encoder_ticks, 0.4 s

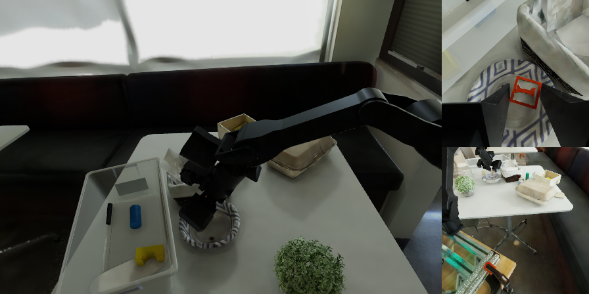R joints 24 131 105 -33 10 11, 526 198 76, 53 4 -85, 15 -99 5, 35. Camera 202 478 523, 56 -61 -56, -77 -63 -7
2319,3542,3244,1669,2166,2177,35

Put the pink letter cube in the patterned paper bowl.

2333,3547,3228,1695,2180,2206,31
